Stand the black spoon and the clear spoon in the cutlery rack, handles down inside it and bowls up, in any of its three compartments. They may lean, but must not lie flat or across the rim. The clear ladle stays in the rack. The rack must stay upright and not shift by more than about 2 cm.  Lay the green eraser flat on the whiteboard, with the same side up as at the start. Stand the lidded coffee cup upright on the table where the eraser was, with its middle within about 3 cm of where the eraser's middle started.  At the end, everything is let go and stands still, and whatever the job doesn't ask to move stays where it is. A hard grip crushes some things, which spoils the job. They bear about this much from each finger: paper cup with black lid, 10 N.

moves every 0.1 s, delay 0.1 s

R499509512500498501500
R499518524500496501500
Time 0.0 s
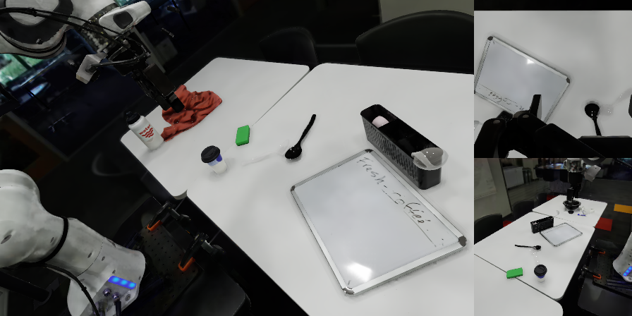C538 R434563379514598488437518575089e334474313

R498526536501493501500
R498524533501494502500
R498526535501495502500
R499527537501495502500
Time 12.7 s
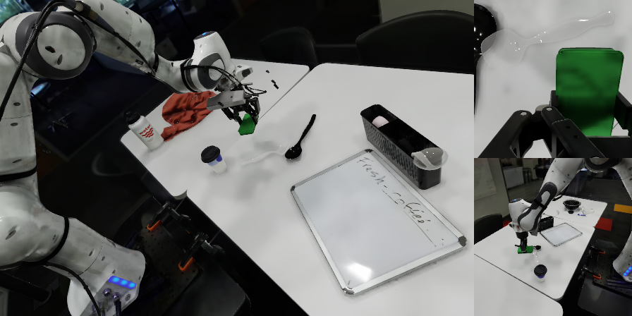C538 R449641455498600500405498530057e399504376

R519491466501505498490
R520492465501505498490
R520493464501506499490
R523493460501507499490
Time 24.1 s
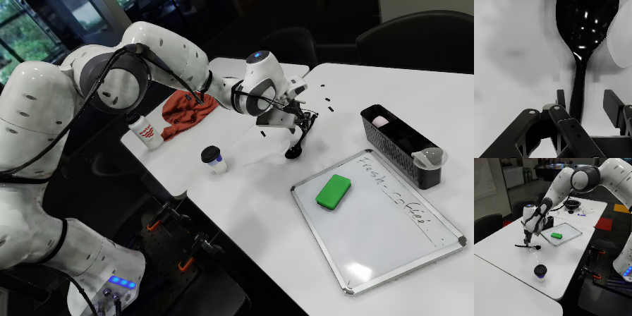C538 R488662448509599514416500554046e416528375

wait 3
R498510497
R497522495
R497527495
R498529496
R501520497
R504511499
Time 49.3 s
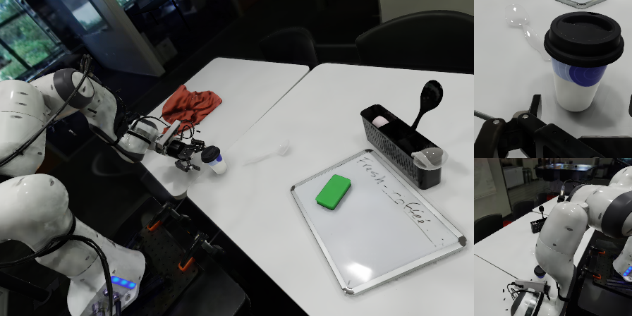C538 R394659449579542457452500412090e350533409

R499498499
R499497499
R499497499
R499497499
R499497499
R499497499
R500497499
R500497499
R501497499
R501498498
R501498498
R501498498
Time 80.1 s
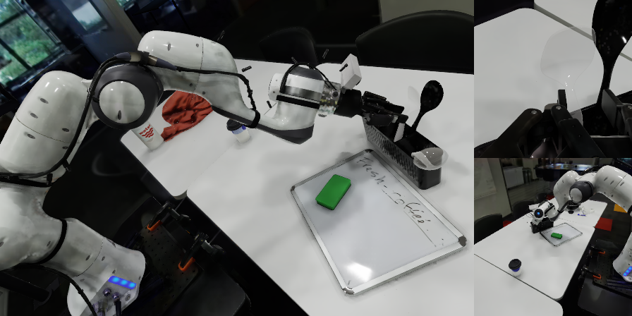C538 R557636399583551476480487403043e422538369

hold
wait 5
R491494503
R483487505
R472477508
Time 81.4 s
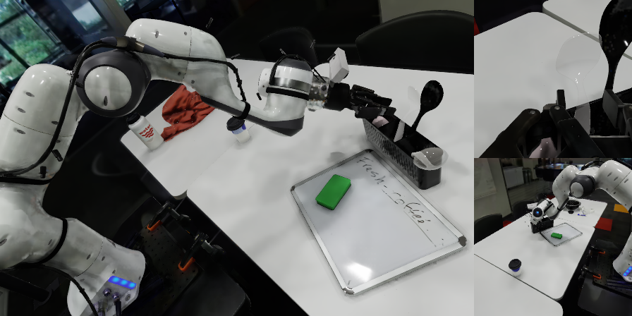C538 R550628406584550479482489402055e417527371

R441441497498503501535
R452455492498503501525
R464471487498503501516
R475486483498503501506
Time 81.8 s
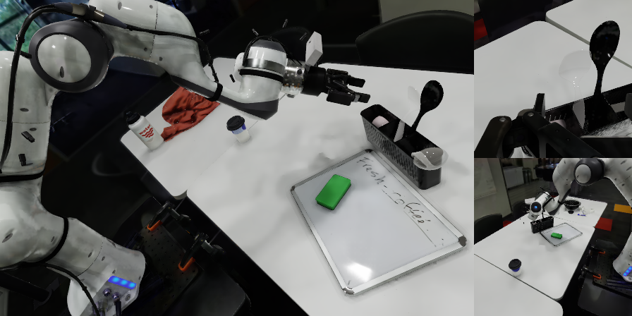C538 R541616410584550480483489402086e411514372

R482495482498503501500
R487498485497503501500
R489497489498502500500
R490495492
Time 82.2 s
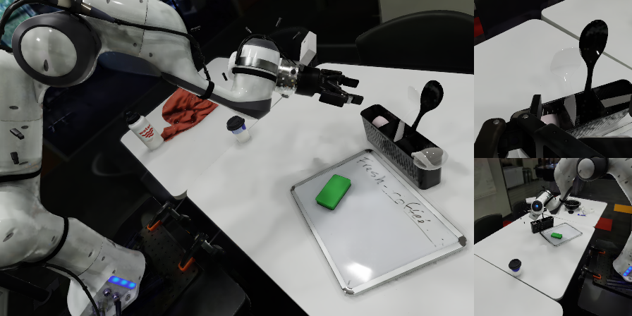C538 R538615407583551478481488402090e409510371

R492495495
R495496497
R498498499
hold
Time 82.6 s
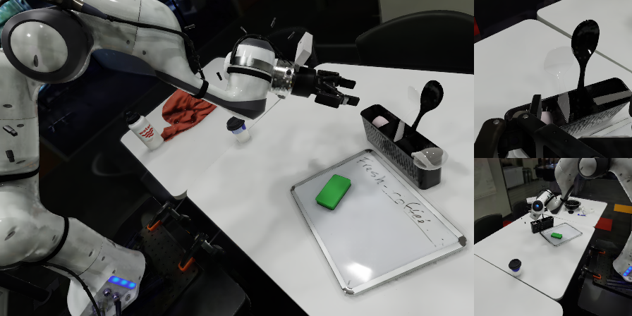C538 R535613405583551477480487403090e407508371

R502502500
R502502501
R502502501
R502502502
R502502502
R502502502
R502502502
R502502502
R502502502
R502502502
R503501502
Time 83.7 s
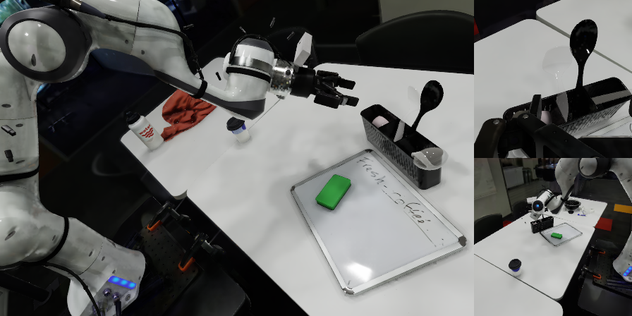C538 R535613405583551476480487403090e407507371

R503501502
R502500501
hold
hold
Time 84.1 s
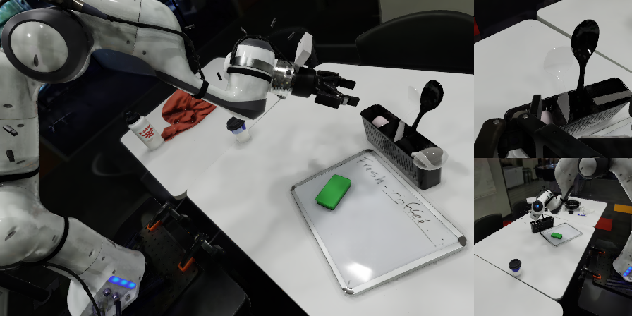C538 R535613405583550477480487403090e407508371

hold
hold
hold
hold
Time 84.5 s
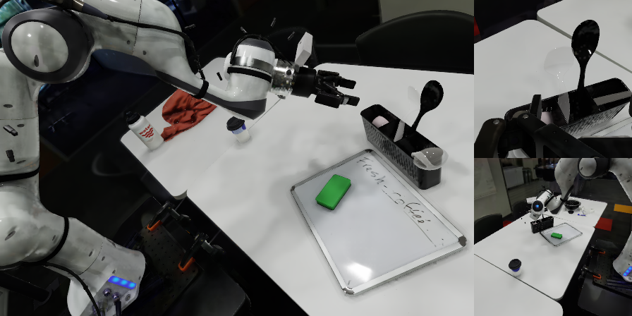C538 R535613406583550477480487403090e407508371

done
